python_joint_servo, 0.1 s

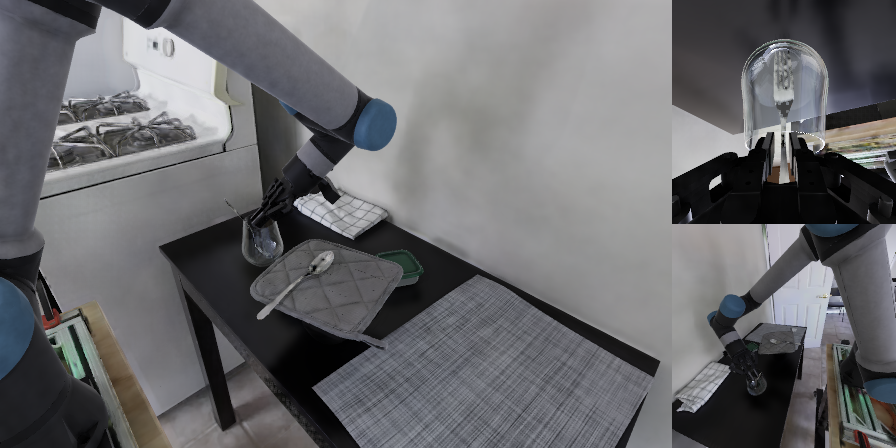R joints -181 -62 96 -81 -73 17, 440 193 113, -65 30 -69, -42 -91 0, 15. Camera 114 -427 527, 56 64 -53, 76 -65 1
arm.servo_j([-3.167, -1.076, 1.683, -1.421, -1.280, 0.294])
arm.gripper.move(0.015)

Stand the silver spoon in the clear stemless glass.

arm.servo_j([-3.179, -1.085, 1.613, -1.339, -1.288, 0.286])
arm.gripper.move(0.024)
